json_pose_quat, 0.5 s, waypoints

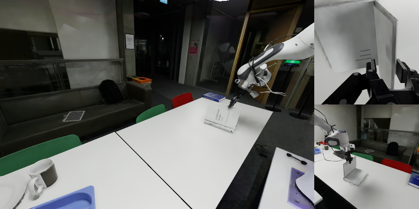R 489 -281 208, 26 12 -96, -4 99 11, 32. Camera 225 757 589, 66 -64 -39, -68 -73 4
{"arm": {"position": [0.489, -0.281, 0.208], "rotation": [0.131, -0.010, 0.989, 0.059], "gripper": 0.032}}

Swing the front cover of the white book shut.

{"arm": {"position": [0.511, -0.360, 0.150], "rotation": [0.150, -0.024, 0.967, 0.206], "gripper": 0.033}}
